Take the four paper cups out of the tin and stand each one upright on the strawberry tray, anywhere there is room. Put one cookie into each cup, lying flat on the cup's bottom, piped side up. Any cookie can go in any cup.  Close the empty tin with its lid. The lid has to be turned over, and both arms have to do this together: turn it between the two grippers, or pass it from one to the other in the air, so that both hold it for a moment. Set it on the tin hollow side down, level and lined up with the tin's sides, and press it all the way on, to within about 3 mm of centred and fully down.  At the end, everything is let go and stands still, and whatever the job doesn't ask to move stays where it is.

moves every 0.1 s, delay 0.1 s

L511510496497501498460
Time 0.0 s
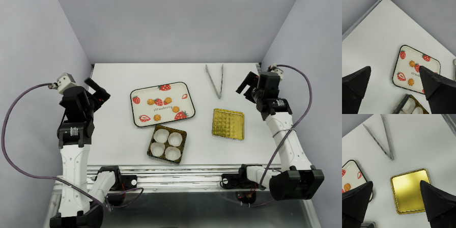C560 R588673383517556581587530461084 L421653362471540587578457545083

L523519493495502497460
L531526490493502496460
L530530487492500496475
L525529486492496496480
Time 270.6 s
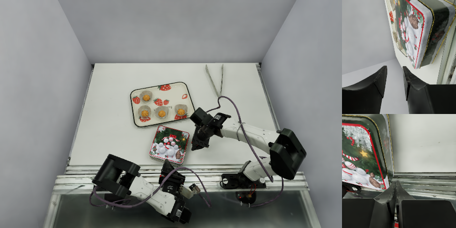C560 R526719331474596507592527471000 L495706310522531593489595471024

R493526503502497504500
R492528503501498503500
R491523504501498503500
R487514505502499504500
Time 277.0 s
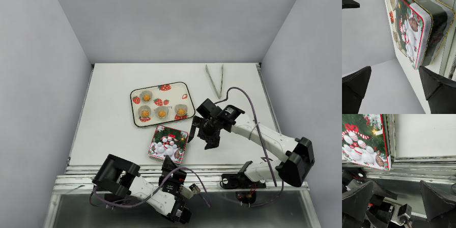C560 R528702330471595508591530473083 L495706310522531593488595471083

hold
hold
hold
hold
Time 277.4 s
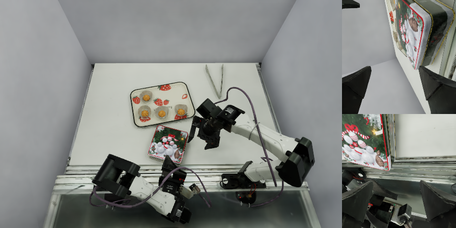C560 R528702330471595508591530473083 L495706310522531593488595471083

hold
hold
hold
hold
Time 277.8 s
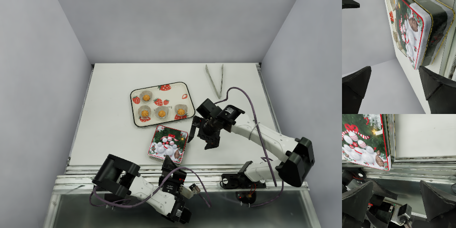C560 R528702330471595508591530473083 L495706310522531593488595471083

hold
hold
hold
hold
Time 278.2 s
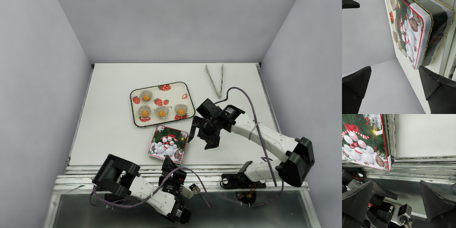C560 R528702330471595508591530473083 L495706310522531593488595471083

done
